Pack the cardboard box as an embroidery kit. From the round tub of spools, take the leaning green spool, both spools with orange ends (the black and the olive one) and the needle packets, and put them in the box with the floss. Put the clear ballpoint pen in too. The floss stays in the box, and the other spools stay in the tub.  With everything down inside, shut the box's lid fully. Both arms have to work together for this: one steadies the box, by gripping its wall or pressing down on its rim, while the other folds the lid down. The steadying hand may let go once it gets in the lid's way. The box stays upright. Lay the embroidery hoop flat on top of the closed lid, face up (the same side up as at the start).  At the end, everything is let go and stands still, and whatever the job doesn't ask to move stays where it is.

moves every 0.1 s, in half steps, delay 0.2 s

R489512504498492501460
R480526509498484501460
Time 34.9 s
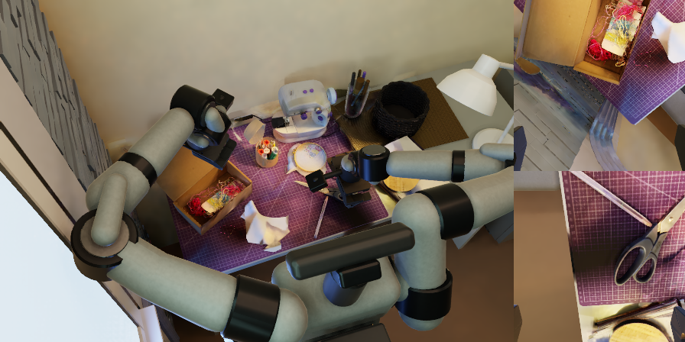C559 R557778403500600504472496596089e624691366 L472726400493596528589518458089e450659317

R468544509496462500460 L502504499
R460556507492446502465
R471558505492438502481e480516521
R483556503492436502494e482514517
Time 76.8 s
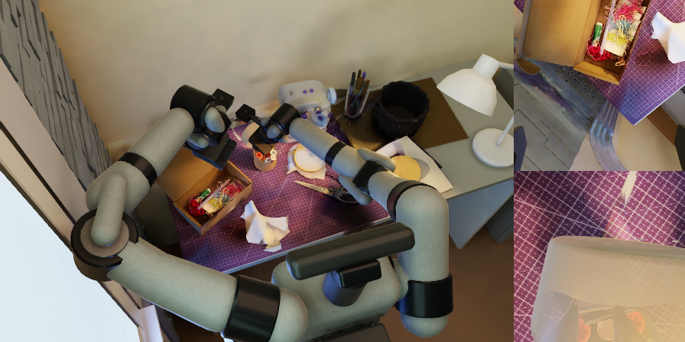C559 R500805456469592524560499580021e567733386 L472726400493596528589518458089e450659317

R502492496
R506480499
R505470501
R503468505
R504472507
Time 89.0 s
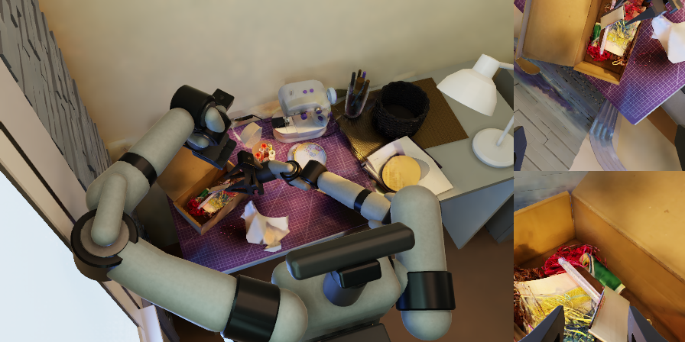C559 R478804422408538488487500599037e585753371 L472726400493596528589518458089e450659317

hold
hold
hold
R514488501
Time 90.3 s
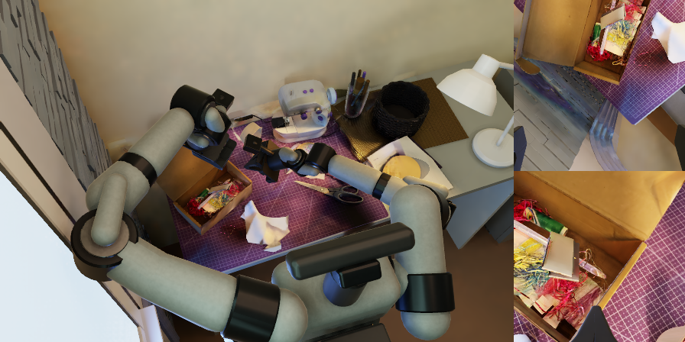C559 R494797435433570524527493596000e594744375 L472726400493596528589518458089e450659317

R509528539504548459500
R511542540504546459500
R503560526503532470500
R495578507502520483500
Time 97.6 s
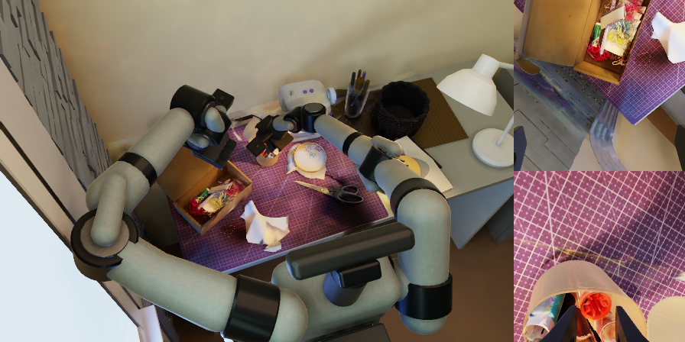C559 R504810455465594501429473565022e569724389 L472726400493596528589518458089e450659317

R501510495
R502510496
R500508496
R501508495
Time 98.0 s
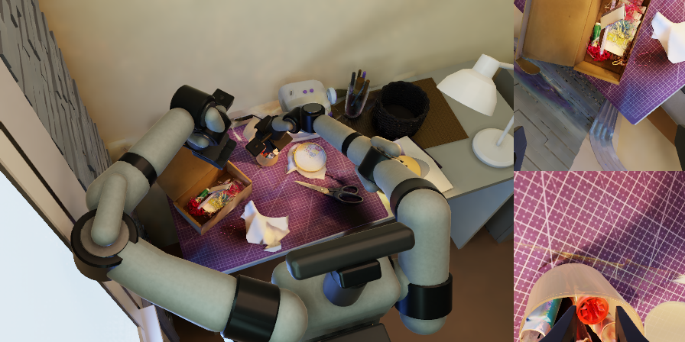C559 R504810455465594502429472565022e568724389 L472726400493596528589518458089e450659317

R502506496
R500506496
R500506496
R505504497
R507500500
R503496498
R505494501
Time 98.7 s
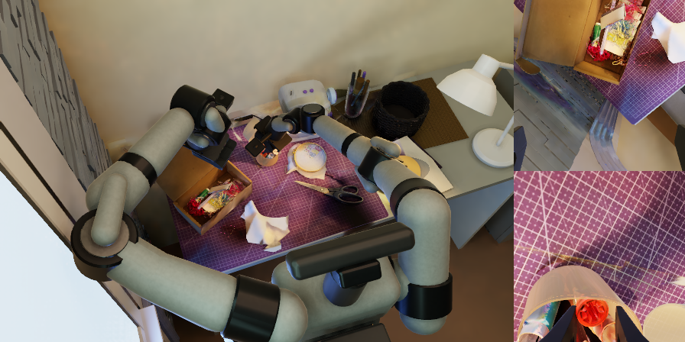C559 R503810455464593502429472565022e568724389 L472726400493596528589518458089e450659317

R504498502
R502500503
R502502503
R504506502
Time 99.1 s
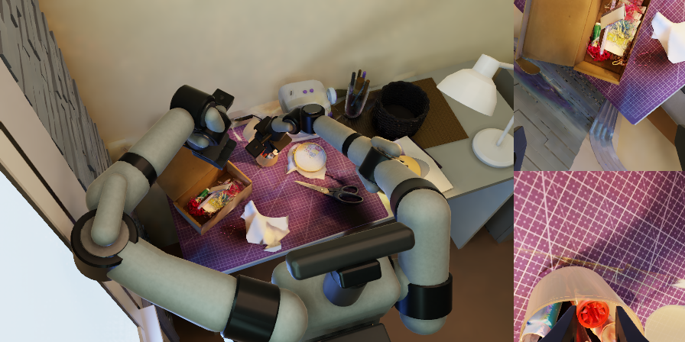C559 R503810455464593501429472565022e569724389 L472726400493596528589518458089e450659317

R503506501
R503504501
R504504500
R506504499
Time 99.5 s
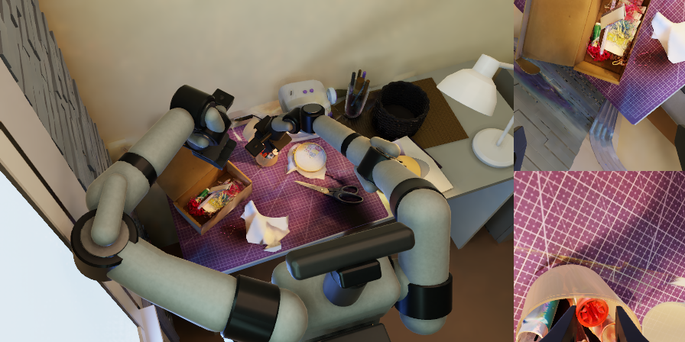C559 R503810455464593502429472565022e568724389 L472726400493596528589518458089e450659317

R504504500
R503504498
R503504498
R503504498
R503498498
R506492499
R511484503
R514474508
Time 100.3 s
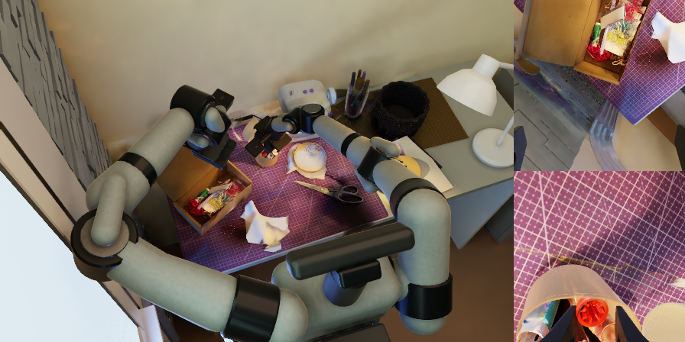C559 R503810455464593501429472564022e568724389 L472726400493596528589518458089e450659317

R508476509
R502484511
R498494508
R496498505
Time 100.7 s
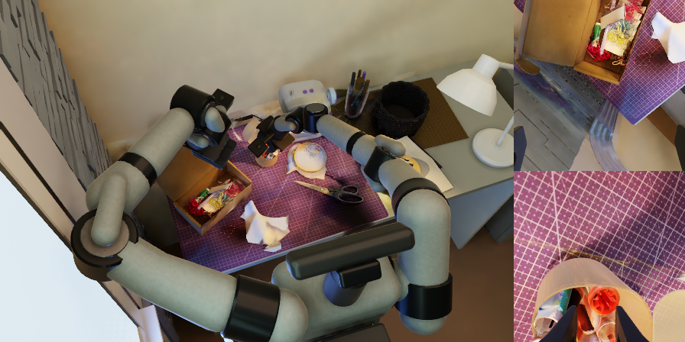C559 R505809454465594501429473565022e571724389 L472726400493596528589518458089e450659317

R492494502
R491494501
R495494503
R497494502
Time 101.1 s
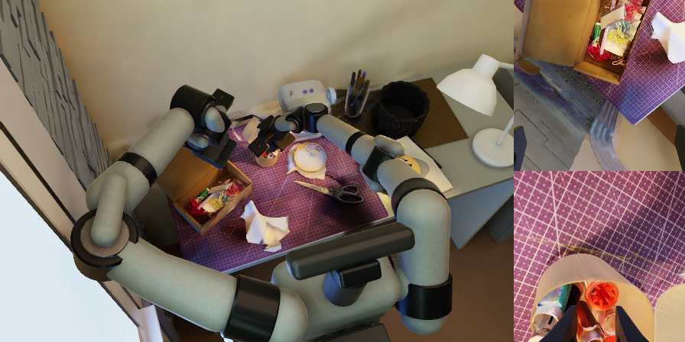C559 R506809455465594501430473566022e570724389 L472726400493596528589518458089e450659317

R497492502
R498492504
R498492504
R498494501
R498496501
R498496501
hold
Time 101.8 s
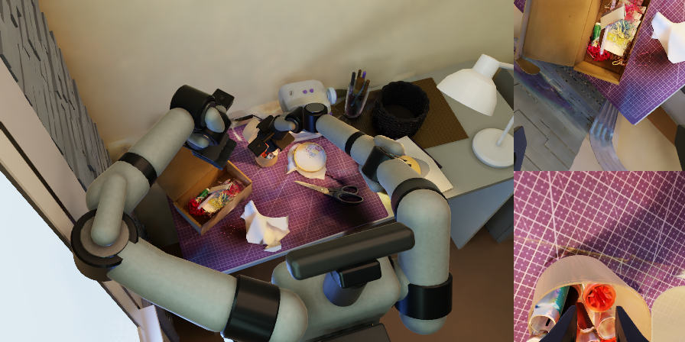C559 R505809455465594501429473565022e570724389 L472726400493596528589518458089e450659317

hold
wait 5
R498504501
R497506499
R498512497
